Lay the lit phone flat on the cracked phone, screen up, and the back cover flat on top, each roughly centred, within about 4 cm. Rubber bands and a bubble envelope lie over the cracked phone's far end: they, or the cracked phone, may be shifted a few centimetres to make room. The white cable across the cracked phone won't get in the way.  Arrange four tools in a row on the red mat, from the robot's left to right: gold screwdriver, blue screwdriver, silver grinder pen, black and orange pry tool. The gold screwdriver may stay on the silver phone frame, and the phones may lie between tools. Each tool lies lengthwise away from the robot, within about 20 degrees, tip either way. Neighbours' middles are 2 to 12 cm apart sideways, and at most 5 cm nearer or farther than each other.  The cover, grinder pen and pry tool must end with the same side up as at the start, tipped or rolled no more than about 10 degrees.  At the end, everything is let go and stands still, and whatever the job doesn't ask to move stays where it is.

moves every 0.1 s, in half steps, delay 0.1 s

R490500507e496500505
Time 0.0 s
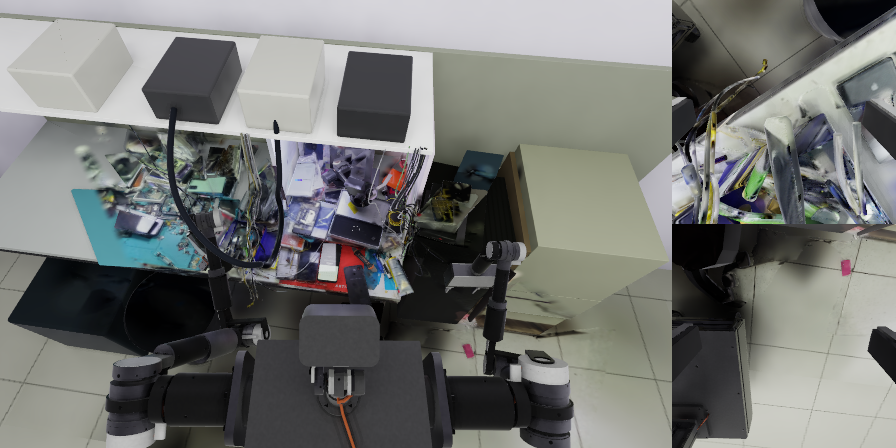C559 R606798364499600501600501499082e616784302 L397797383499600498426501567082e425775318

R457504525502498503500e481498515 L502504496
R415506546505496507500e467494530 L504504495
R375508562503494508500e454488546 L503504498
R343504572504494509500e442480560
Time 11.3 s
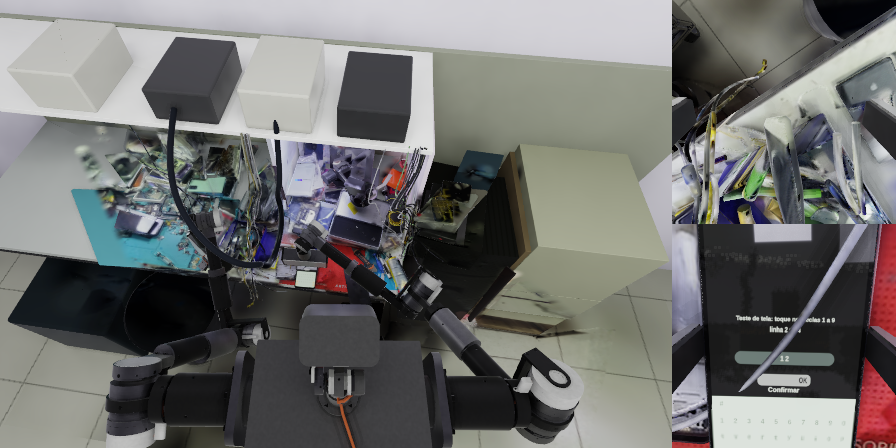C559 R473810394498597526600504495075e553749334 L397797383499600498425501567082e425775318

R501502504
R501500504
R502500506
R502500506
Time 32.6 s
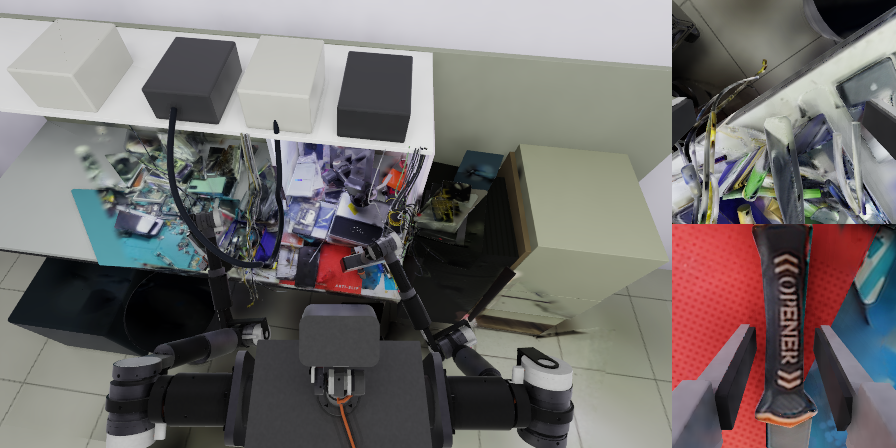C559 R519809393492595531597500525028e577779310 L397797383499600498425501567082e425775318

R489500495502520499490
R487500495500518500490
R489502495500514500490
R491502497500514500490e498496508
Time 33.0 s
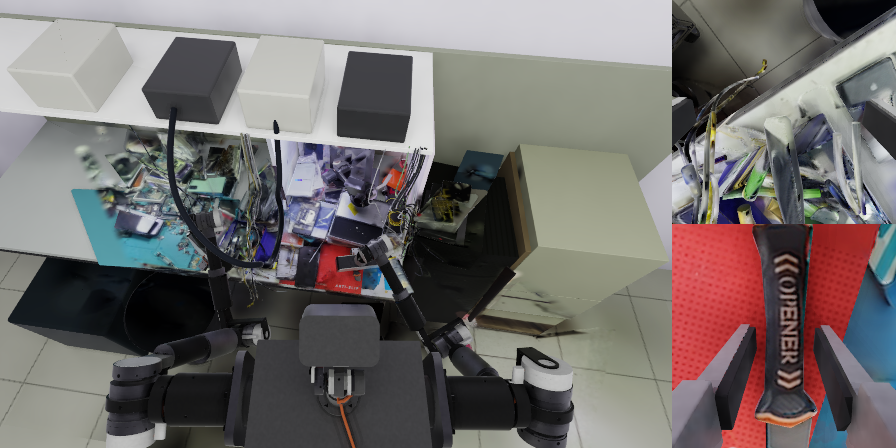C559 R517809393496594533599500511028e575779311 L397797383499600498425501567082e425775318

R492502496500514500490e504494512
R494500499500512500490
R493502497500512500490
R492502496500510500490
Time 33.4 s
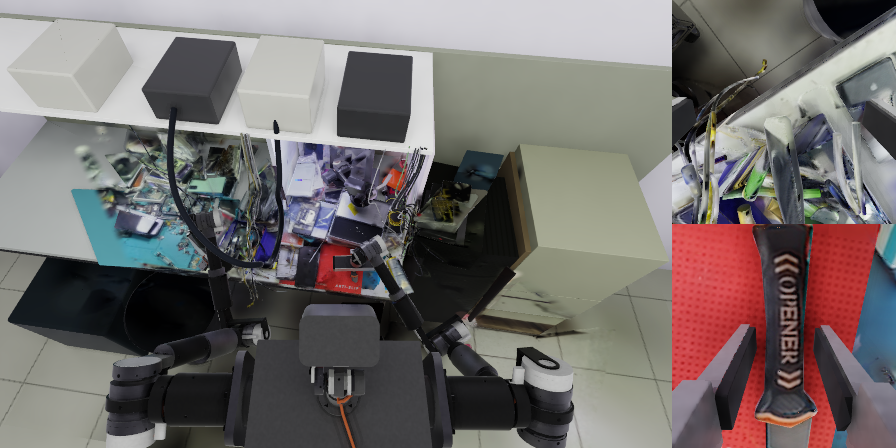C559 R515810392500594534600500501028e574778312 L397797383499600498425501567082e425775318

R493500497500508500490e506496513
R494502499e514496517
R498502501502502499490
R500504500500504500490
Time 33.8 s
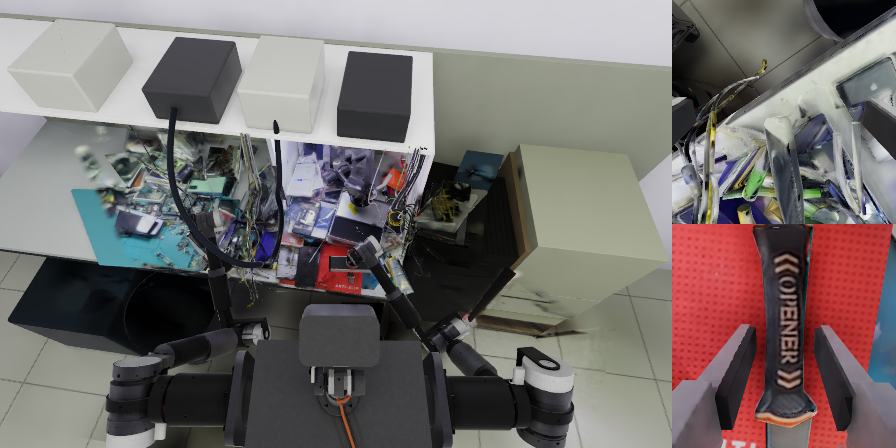C559 R513810391501594533600500497028e573777313 L397797383499600498425501567082e425775318

R499504498
R499506498500502500490e512498511
R500506500500504500490e515496514
R501504502
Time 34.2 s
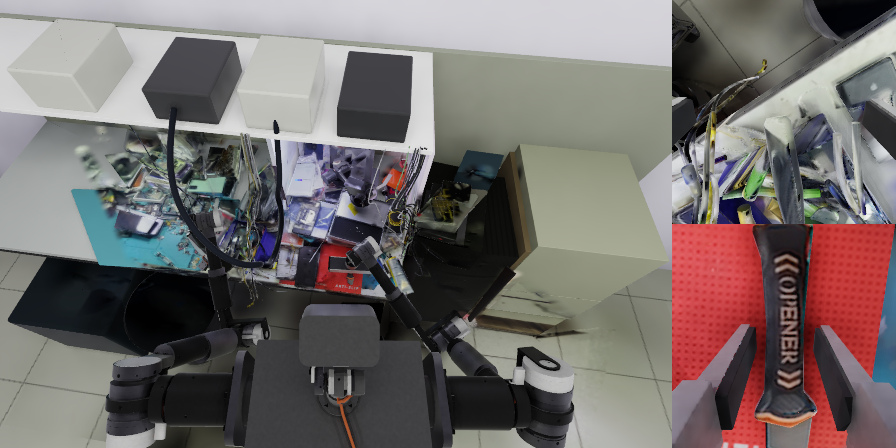C559 R513811391502594533600500494028e574777314 L397797383499600498425501567082e425775318

R500504500500502500490
R499504498
R497504499500504500490
R499504498e510496515
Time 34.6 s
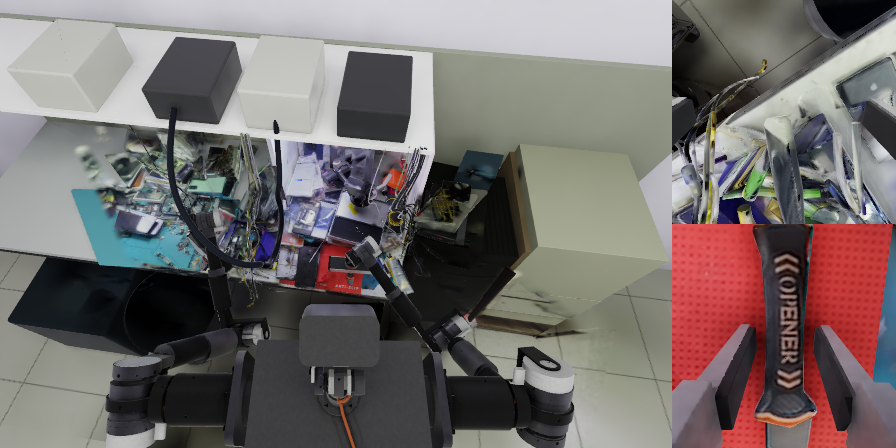C559 R514812391502594533600500493028e575777315 L397797383499600498425501567082e425775318

R499502498e516494516
hold
hold
hold
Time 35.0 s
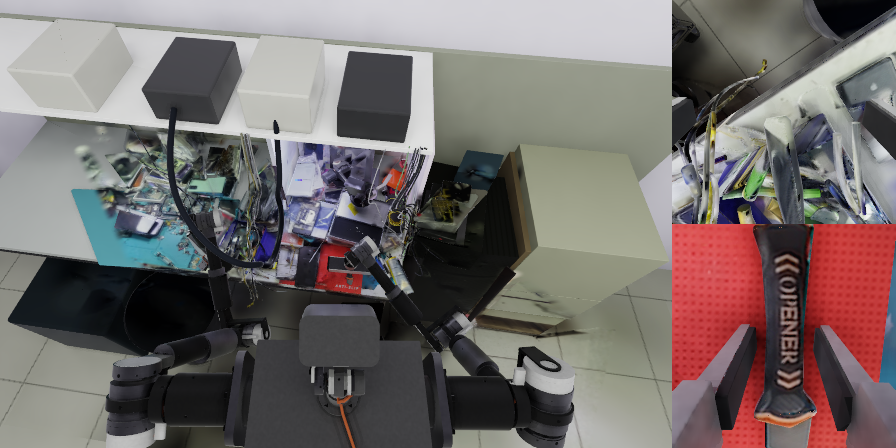C559 R513812391503594533600500492028e576776316 L397797383499600498425501567082e425775318

hold
R500500500500502500514
R500500500500502500507
hold
hold
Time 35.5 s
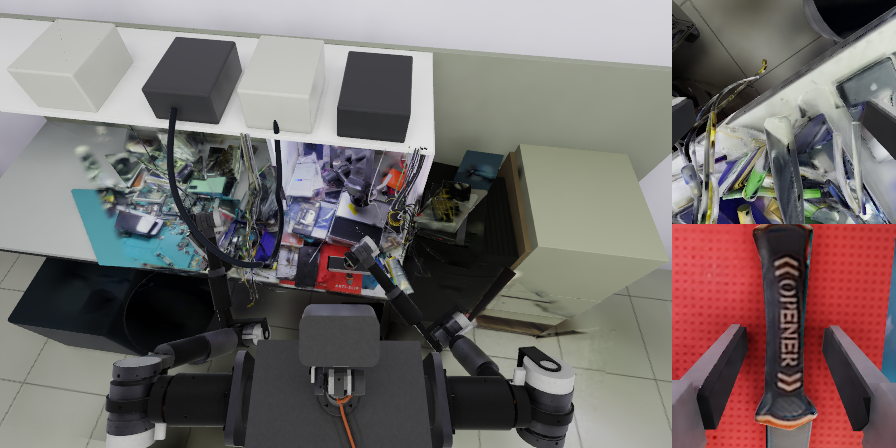C559 R513812391503594534600500491035e576776316 L397797383499600498425501567082e425775318

hold
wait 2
R499472496
R500442490
R499460496
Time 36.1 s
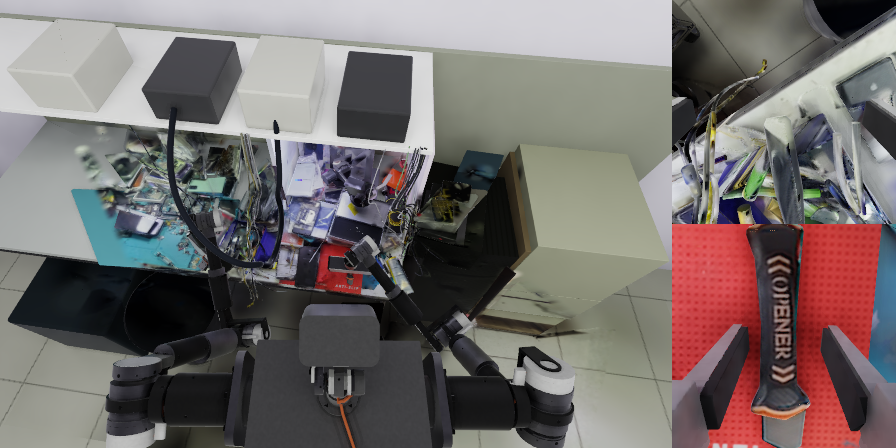C559 R514807390504594533600499490035e576775317 L397797383499600498425501567082e425775318

R498490501
hold
hold
R503502501500498500500e503502498
R514502503498492501500e511506495
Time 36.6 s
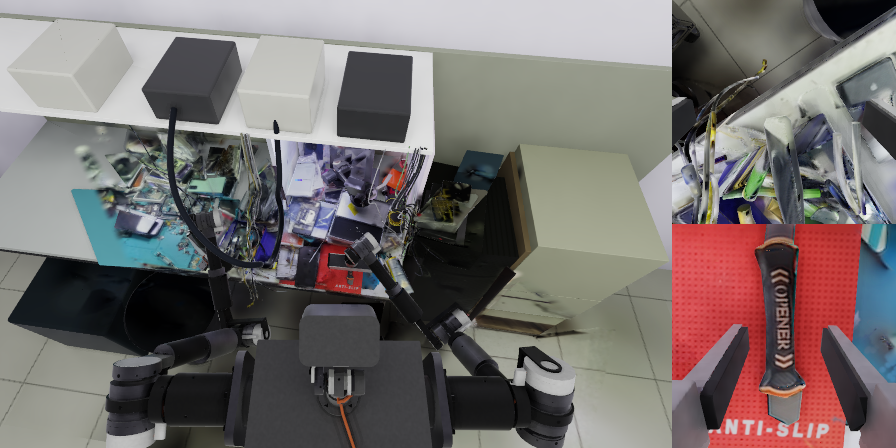C559 R514805390504594534600499491035e576775318 L397797383499600498425501567082e425775318

R528502505496484501500e520510491
R542502508496480501500e527516486
R553502510497476502500e534520482
R563502510499474503500e540522477
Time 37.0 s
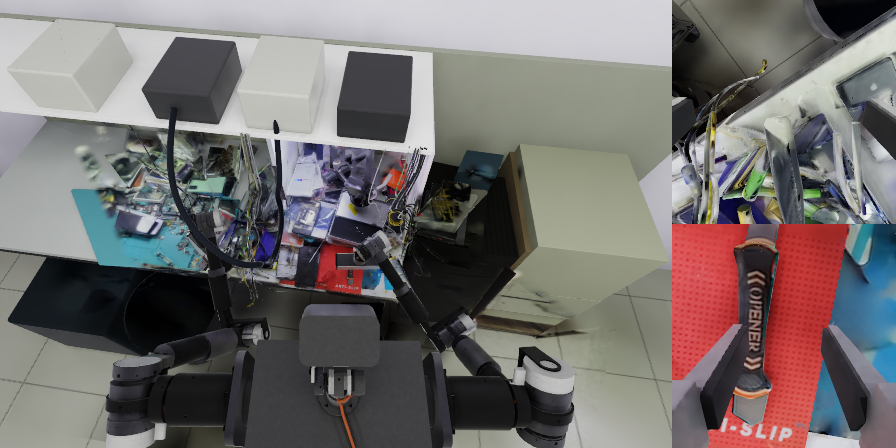C559 R521805391497595531600500508035e580777316 L397797383499600498425501567082e425775318

R567502510501474502500e540520477
R572500509500474500500e539518476
R569500508502476499500e534516479
R561498507504480499500e532514480
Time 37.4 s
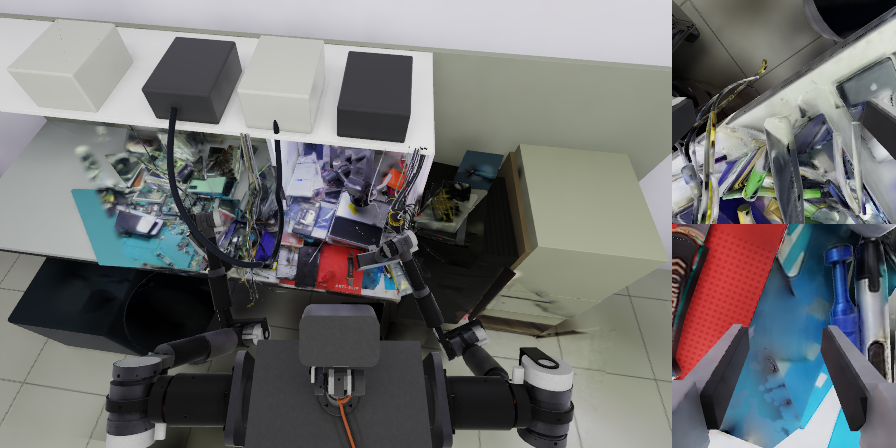C559 R535805393490595531596501528035e588781311 L397797383499600498425501567082e425775318

R547498504504486499500e526510485
R529498504502492499500e516506491
R513500501e505502497
hold
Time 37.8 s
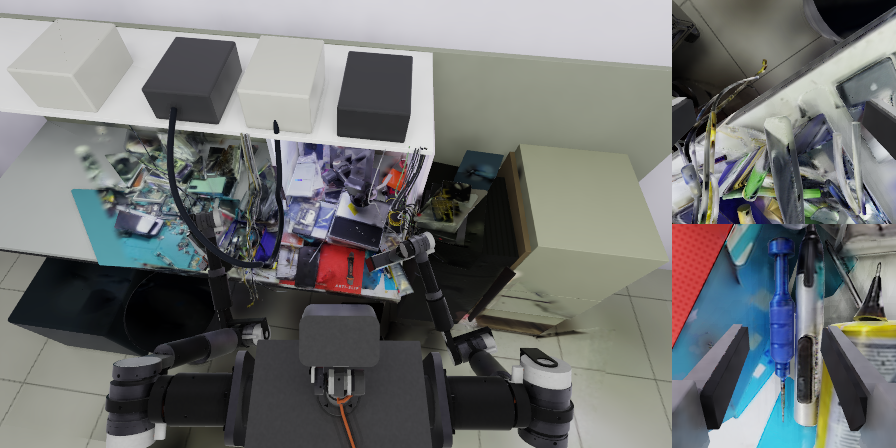C559 R542804394488594532594500535035e592782309 L397797383499600498425501567082e425775318

hold
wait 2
R489508502
R479514505500498500500
R476514504
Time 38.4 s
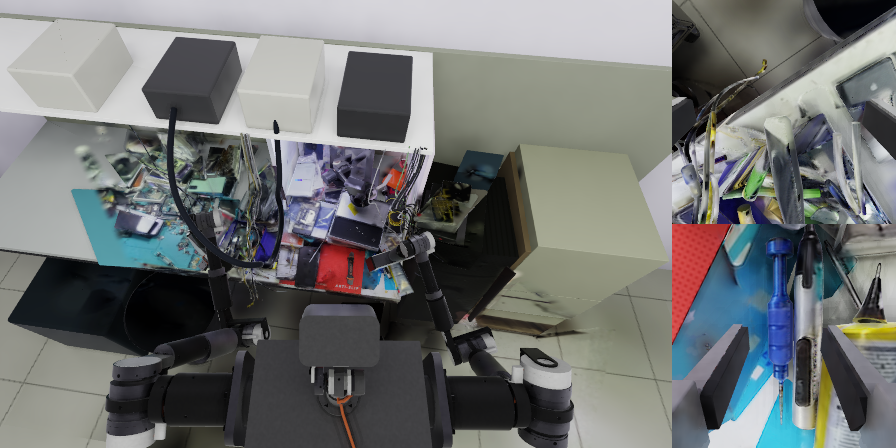C559 R541806395488594532594500535035e591782309 L397797383499600498425501567082e425775318

R476514504500496500500
R479512505
R489512502
R497514499
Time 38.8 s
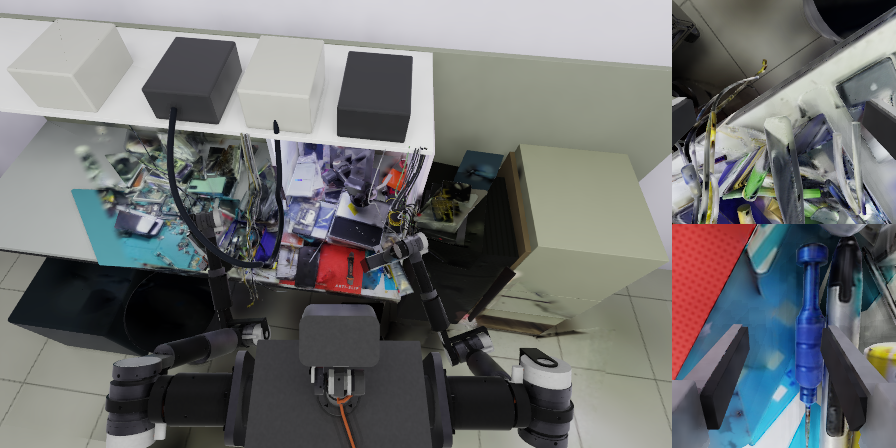C559 R536808395488594531593500537035e590782309 L397797383499600498425501567082e425775318

R500512500
R500508500
R495504496
R488504494
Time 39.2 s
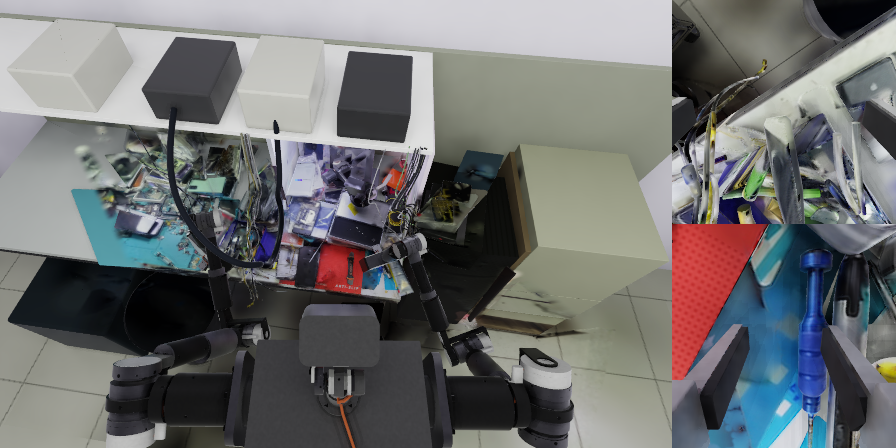C559 R536809397487594533593500537035e589783308 L397797383499600498425501567082e425775318

R485504493
R485502493
R491502494
R491502494
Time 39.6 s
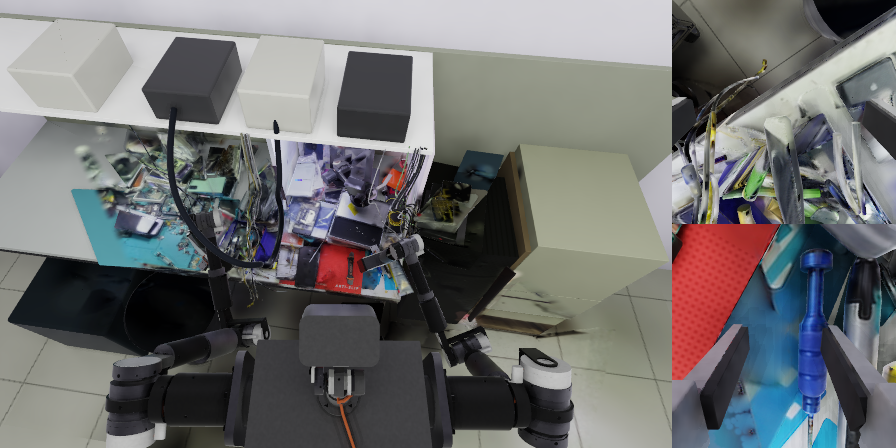C559 R534809396488593533593499537035e588783308 L397797383499600498425501567082e425775318

R491502494
R491502494
R495500496
R498500497
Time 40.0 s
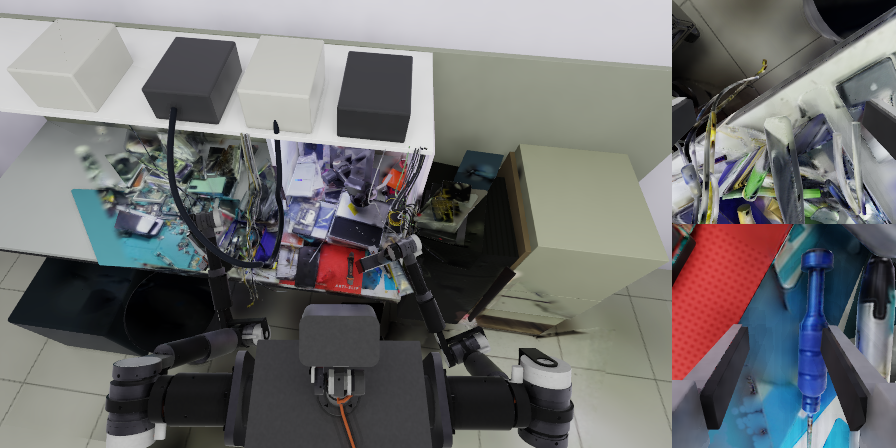C559 R532809395488594533593499537035e587783308 L397797383499600498425501567082e425775318

R501494497
R504486499
R513486505
R518486509
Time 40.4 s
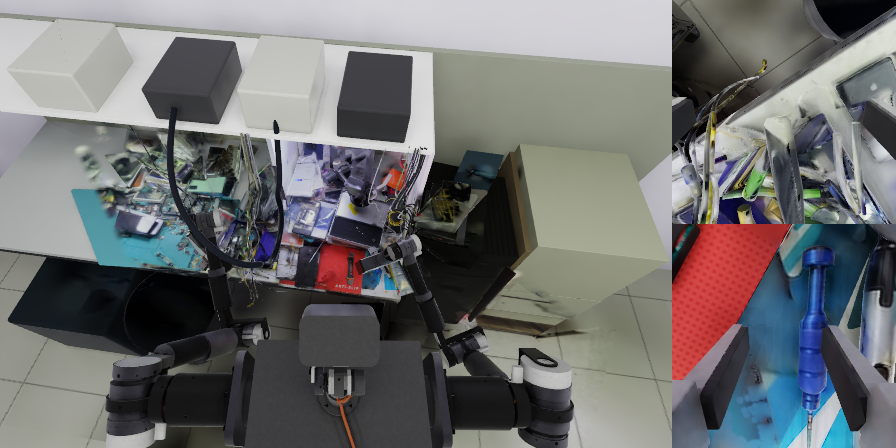C559 R532808394488594531593500537035e587782308 L397797383499600498425501567082e425775318

R512490506
R504496502
hold
hold
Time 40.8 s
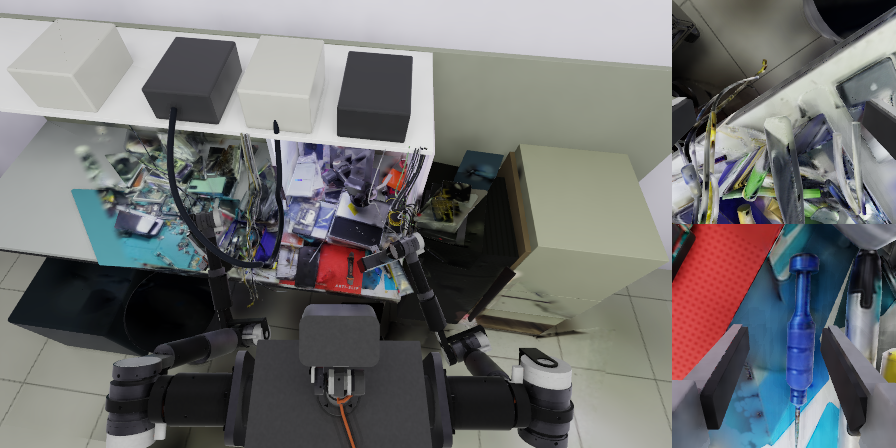C559 R534807395488594531593500537035e588782309 L397797383499600498425501567082e425775318

hold
R506502498501502502487
R512504496501502502487
R514506495
R514504495500504500500
